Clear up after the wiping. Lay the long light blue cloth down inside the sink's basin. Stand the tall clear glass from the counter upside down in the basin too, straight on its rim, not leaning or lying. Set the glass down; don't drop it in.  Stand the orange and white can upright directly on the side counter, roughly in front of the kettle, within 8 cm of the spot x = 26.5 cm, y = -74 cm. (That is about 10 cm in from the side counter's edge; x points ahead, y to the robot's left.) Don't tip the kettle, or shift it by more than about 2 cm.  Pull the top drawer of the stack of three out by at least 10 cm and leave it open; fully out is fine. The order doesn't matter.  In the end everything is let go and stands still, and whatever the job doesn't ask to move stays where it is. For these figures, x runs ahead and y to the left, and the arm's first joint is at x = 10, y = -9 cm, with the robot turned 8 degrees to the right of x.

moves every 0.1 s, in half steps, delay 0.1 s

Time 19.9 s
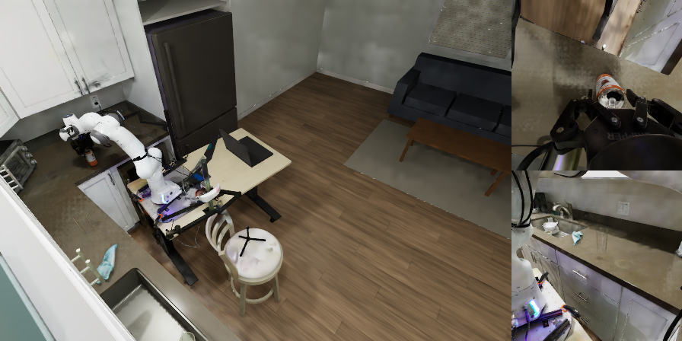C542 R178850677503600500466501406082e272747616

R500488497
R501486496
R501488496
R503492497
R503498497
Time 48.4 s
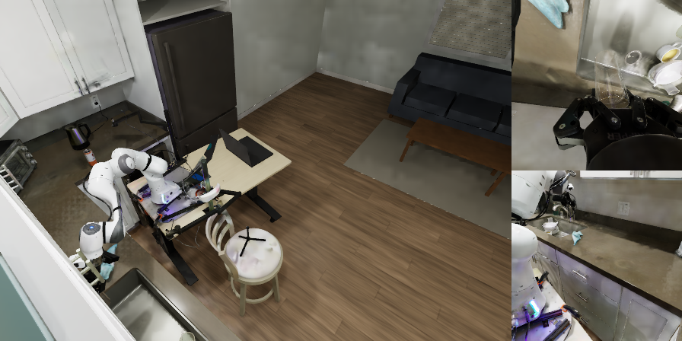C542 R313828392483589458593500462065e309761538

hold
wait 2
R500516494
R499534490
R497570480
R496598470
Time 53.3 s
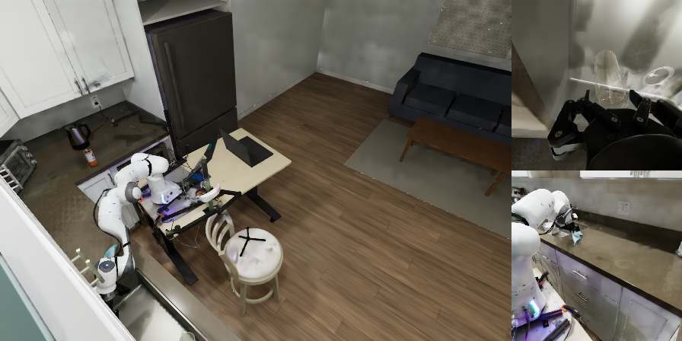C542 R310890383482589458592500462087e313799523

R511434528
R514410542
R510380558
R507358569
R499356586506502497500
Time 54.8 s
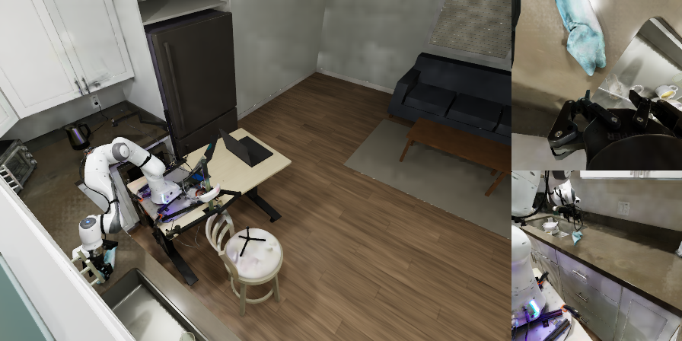C542 R301850427494596471598500481087e301746555

R458478670510470501500
R461478659508472503500
R461478647507474504500
R464480625506478506500
R467482608506482508500
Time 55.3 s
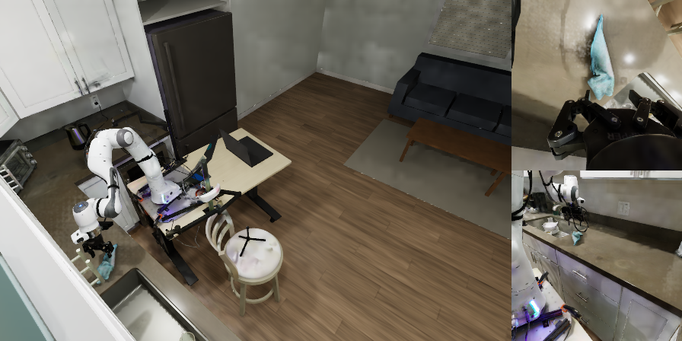C542 R295848454503598480600496498087e304734573

R472484579504486510500
R478486559501490510500
R485486535500494508500
R489488520499496510500
R490488510497498508500
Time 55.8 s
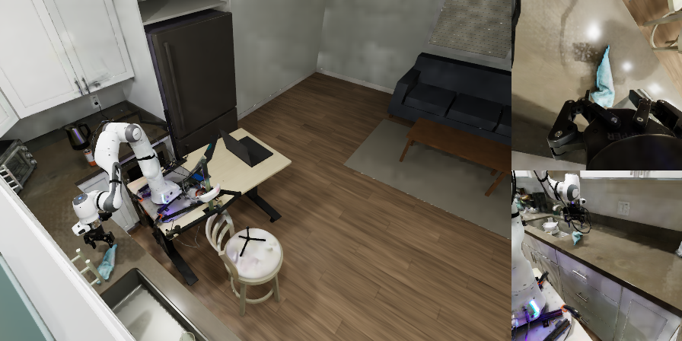C542 R292847467504599484600497505087e313729580

R492490503497498506500
R490490501497498506500
R489490500497498506500
R490490499497498506500
R493492499
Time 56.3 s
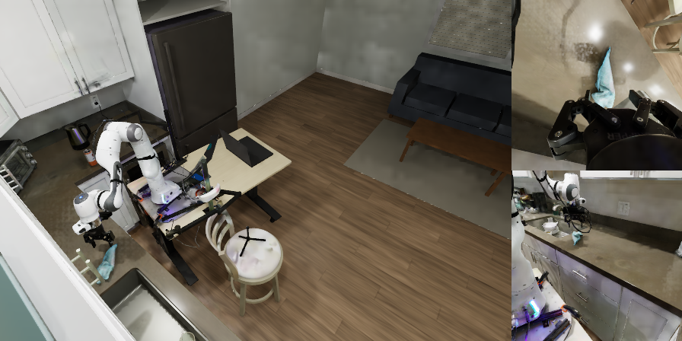C542 R291846468502599484600498506087e315729581

R497496497
hold
hold
R499502496
R499502496
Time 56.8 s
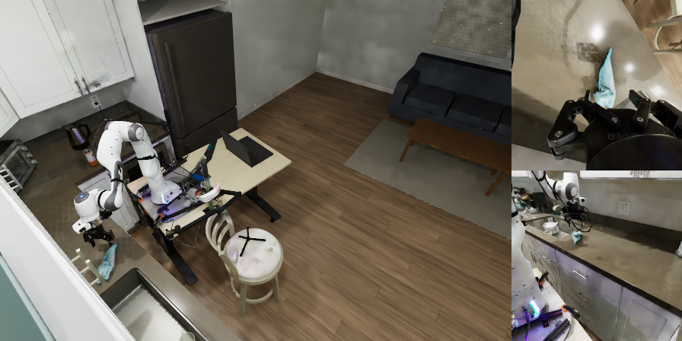C542 R291845468501599484600500506087e317728581

hold
hold
hold
R501516496
R503532494
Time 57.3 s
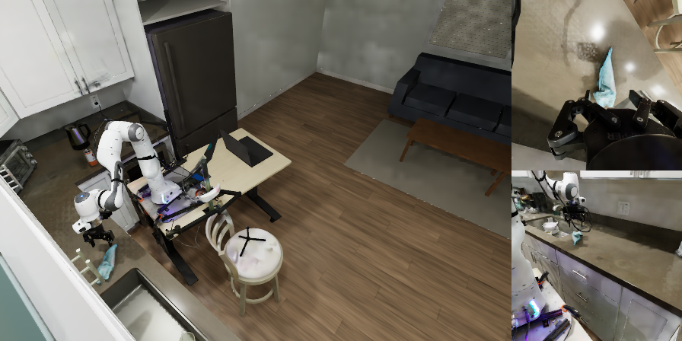C542 R290845468501599483600501506087e316729581

R506564489
R510592482
R513612476500504494500
R515622473500506492500
R514612472500506492500
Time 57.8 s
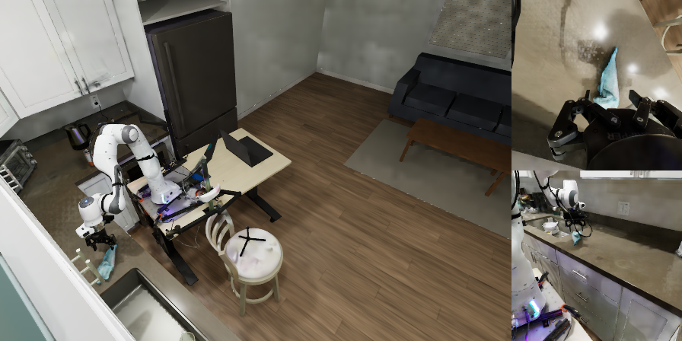C542 R290856467498598483600503508087e308731577

R511598474501506493500
R508572475501506496500
R503552475500506497500
R501532479501506499495
R500520483501506499495
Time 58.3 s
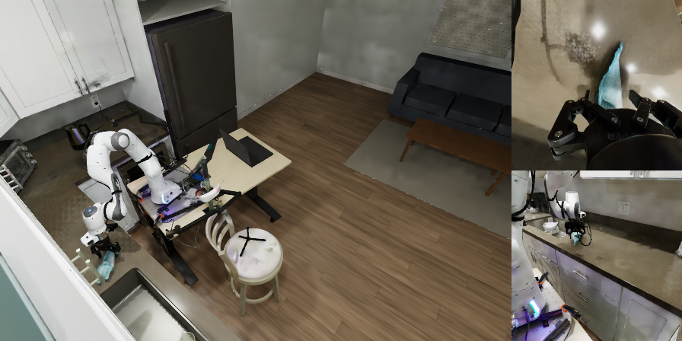C542 R292870465501598482600500508087e298738570

R500514486
R499512487
R500512489
R499512490
R500510492
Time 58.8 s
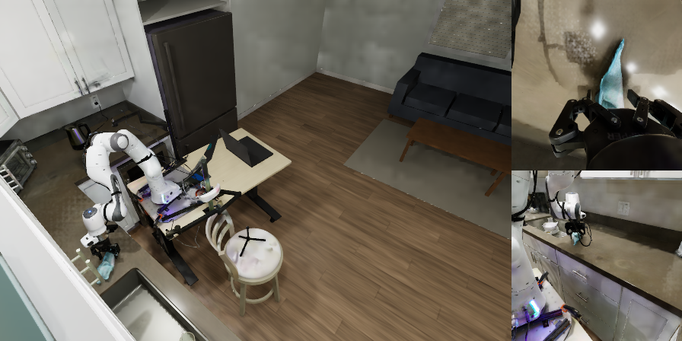C542 R292871464501598482600500507082e297739569

R500508494
R499504499
hold
R499500504501500501460
R499498504501498501460
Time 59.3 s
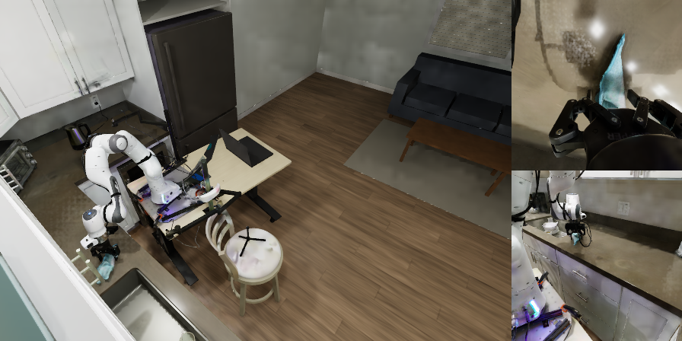C542 R292873462502598482600499505080e296740567

R499498504501498501460
R500498506501498501460
R500498506501500501460
R500498506501500501460
R499498504501500501460
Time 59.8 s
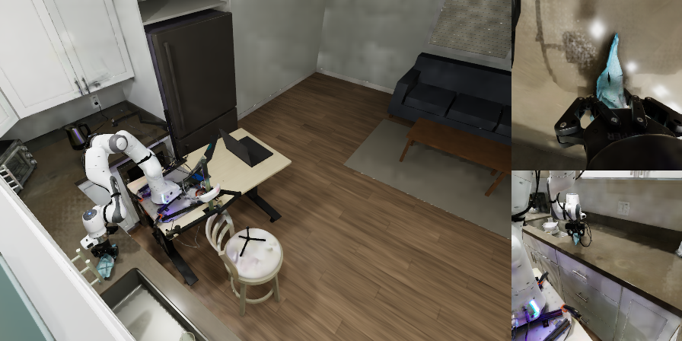C542 R292873462501598482600500506060e296740567

R500498503501500501460
R500498503500500500460
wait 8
R500480503
R500462503
R507426496500496500490
